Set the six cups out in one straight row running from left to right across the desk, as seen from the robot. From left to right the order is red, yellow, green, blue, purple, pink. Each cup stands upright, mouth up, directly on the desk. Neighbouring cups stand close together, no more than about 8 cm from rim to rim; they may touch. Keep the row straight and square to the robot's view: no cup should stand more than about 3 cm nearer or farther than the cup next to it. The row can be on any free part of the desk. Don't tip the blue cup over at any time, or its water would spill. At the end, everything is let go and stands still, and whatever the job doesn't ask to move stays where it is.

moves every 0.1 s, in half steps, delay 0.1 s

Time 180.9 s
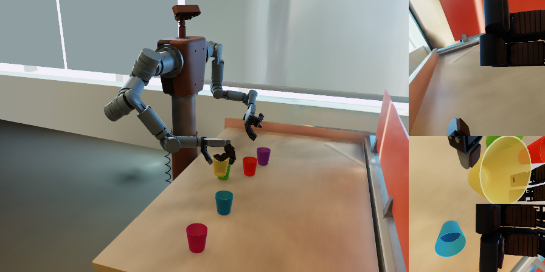C520 R514671630499599486400500508065e425589594 L588688800589546497491511401146e521641848 E469554

R501492498
hold
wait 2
R516502509500496500490e513504499
R555500532502488501490e548516502
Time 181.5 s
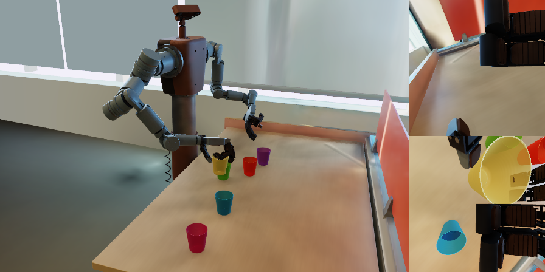C520 R514669630499599486400500508065e424588594 L588688800589546497491511401146e521641848 E469554

R600494557500482500490e583524508
R625484569498482499490e603526514
R616478568498484499490e596520520
R578480546500490497490e564510517
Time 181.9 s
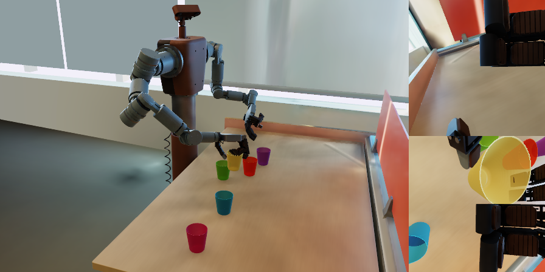C520 R534668642499599486400498496065e439592596 L588688800589546497491511401146e521641848 E469554

R533490519e527504507
R506498505
hold
hold
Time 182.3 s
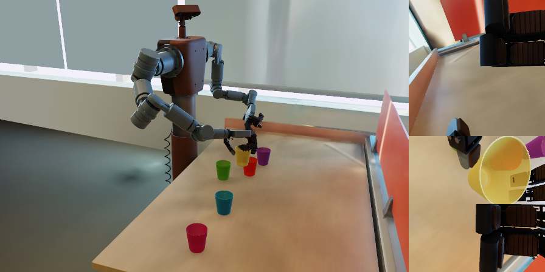C520 R542666646501599486400500492065e447594598 L588688801589546497491511401146e520641848 E469554

hold
R500512500
R500524500
R499530502
R500530500
R500530500
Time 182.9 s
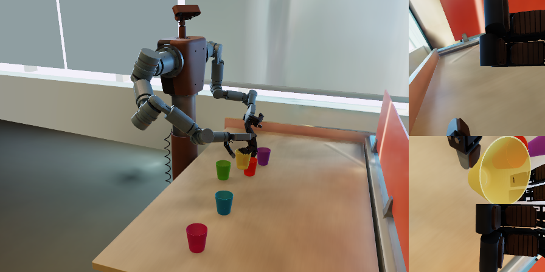C520 R542670646501599486400500493065e448596599 L588688801589546497491511401146e520641848 E469554

R500526500e497524510
R499526502e496526512
R499528502
R499530502
